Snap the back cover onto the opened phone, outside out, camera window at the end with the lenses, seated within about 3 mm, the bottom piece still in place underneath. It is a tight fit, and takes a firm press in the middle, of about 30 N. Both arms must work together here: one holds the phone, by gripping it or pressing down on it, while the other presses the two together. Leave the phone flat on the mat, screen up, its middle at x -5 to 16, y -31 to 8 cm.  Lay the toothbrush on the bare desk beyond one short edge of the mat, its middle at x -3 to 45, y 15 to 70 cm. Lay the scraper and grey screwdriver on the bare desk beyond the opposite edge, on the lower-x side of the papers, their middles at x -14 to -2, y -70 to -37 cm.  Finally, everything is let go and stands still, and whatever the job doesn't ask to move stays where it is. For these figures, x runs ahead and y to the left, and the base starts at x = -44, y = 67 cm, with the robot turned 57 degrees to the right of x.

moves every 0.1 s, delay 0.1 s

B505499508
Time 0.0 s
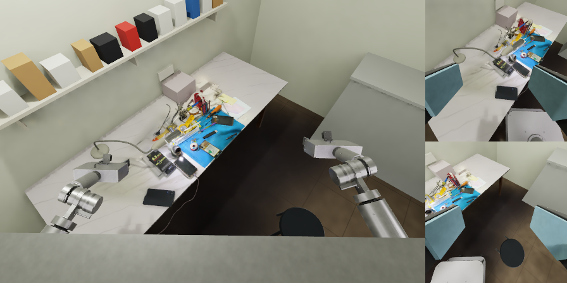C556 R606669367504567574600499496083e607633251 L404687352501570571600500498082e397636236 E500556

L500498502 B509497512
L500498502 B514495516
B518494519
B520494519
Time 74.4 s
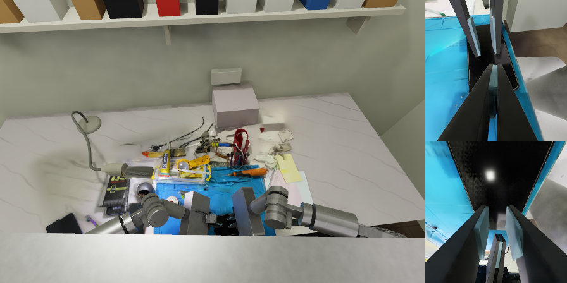C555 R515702293464593496513500401011e595628265 L504700291570571493491498400000e408636253 E500556

R501504500 L505506500
R501504500 L503503500
R500502499 L502501499
L501501499e498500504
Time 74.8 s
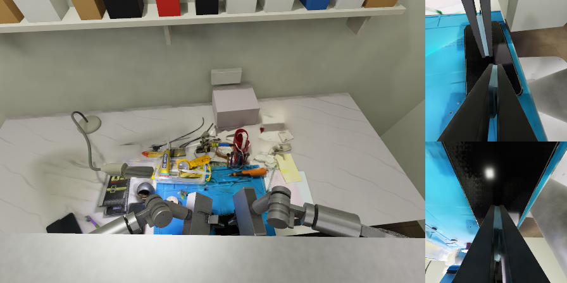C555 R516702293462592495513500401000e597628264 L506702291570571493491499400000e410636254 E500556

Le497500504
hold
hold
hold
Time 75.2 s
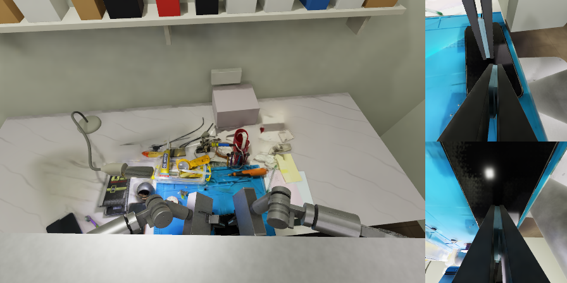C555 R516703293462592495513500401000e597628264 L506702291570571493491499400000e410636255 E500556

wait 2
L500501500
L500504500
L500505500
L500505500
L500504500
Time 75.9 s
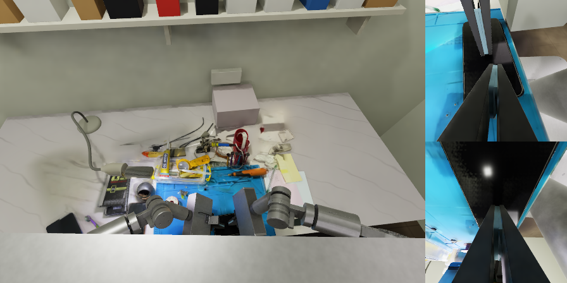C555 R516703293462592495513500401000e597628264 L506704290570571493491499400000e410635255 E500556

L500502500
L500502500
L500503500
L500503500
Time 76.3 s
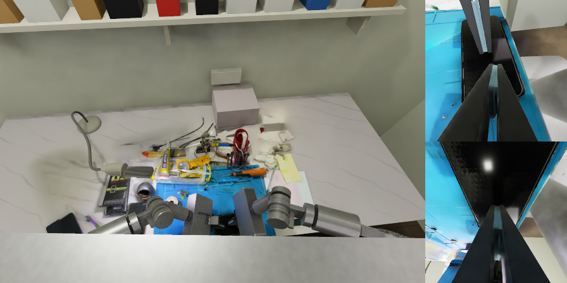C555 R516703293462592495513500401000e597628264 L506705290570571493491499400000e410635255 E500556

hold
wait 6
L500501500
R500503500
R500505500
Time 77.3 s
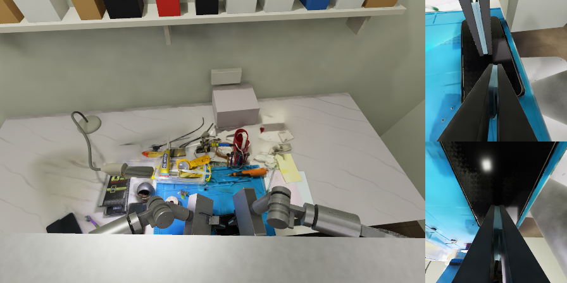C555 R516703293462592495513500401000e597628264 L507705290570571493491499400000e410635255 E500556

R501505500 L500501500
R500505500
R500504500
R501502500 L500501500
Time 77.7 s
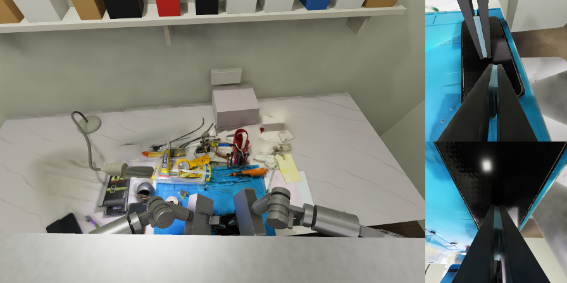C555 R516705294462592495513500401000e597628264 L507705290570571493491499400000e410635255 E500556

R501502499 L500501500
hold
R501502499
R501502500
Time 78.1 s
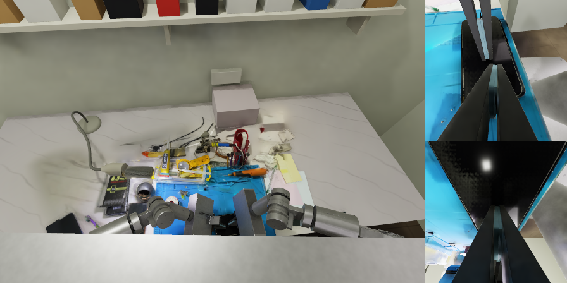C555 R516705293462592495513500401000e596628264 L507705290571571493491499400000e410635255 E500556

R501502500
R501502499
R501502499 L500501500
R501502500
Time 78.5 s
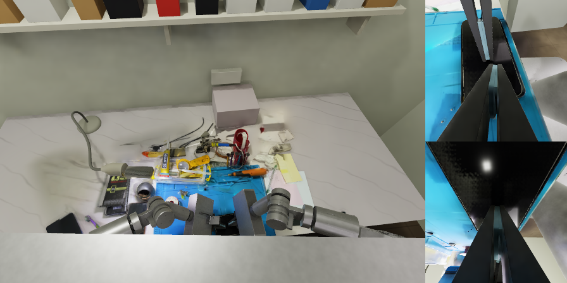C555 R516705293461592495513500401000e597628263 L507705290571571493491499400000e410635255 E500556

R501503499
R501503499
R500500500
R500500500
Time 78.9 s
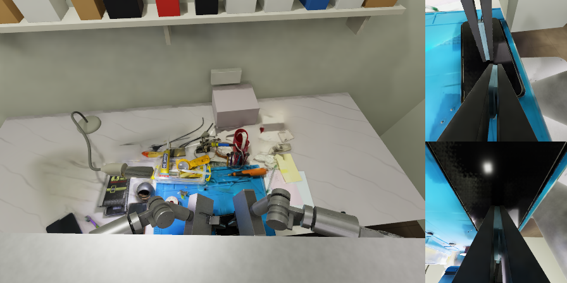C555 R516706293461592495513500401000e597628263 L507705291570571493491499400000e410635255 E500556

hold
L499500500
R501499500 L500499500
R500496500
R501490500500500500540 L499496500500500500522
R502485500500500500540 L498492500500500500522
R502481501500500500540 L494487501500500500540
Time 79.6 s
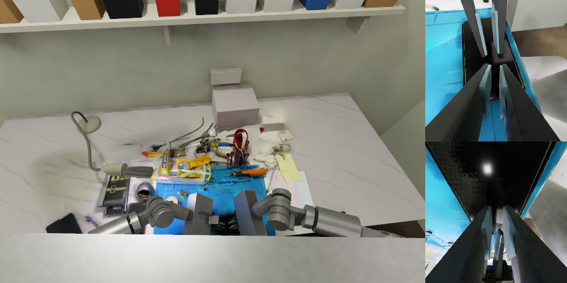C555 R516703292462592494514499401022e598628263 L506704291570571493491499400015e409635255 E500556

R504477501500500500540 L489483501500500500540
R504476502500500501534 L483481501500500500540
R504476502500500501517 L480479502500500500527
R504481501 L480480502500500500511
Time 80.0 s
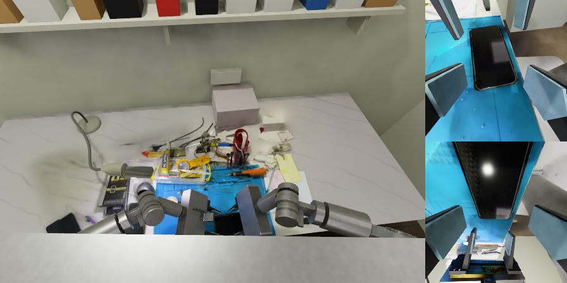C555 R518694292462592494514500401080e600627265 L501696292570571493491499400075e404636254 E500556

R503486501e501501498 L481481502
R501493501e499502497 L486487501
R500498500 L491492501
L496496500e501501495
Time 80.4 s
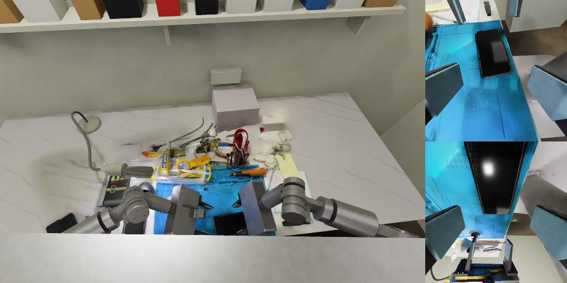C555 R520689293462592495513500401082e602627265 L494690292570571493490499400081e398636254 E500556

Le504502495
hold
hold
hold
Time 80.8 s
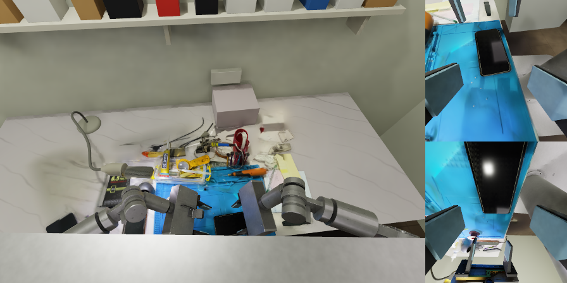C555 R520688293462592495513500401082e601627265 L493689292570571492490499400081e398636253 E500556

hold
hold
hold
hold
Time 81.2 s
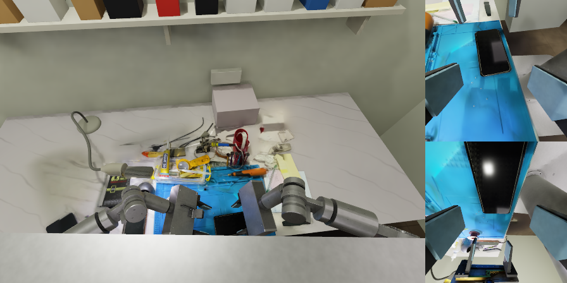C555 R520688293462592495513500401082e601627265 L493689292570571492490499400081e398636253 E500556

hold
hold
hold
hold
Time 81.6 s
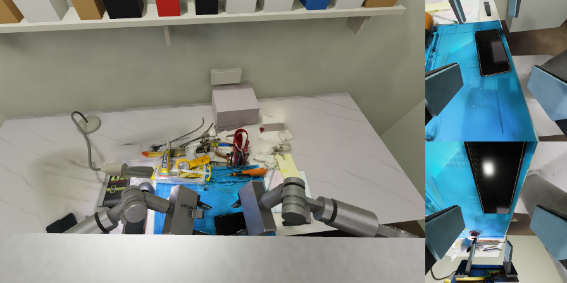C555 R520688293462592495513500401082e601627265 L493689292570571492490499400081e398636253 E500556

hold
hold
hold
hold
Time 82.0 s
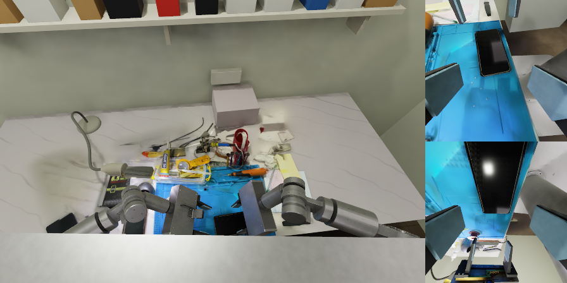C555 R520688293462592495513500401082e601627265 L493689292570571492490499400081e398636253 E500556

done
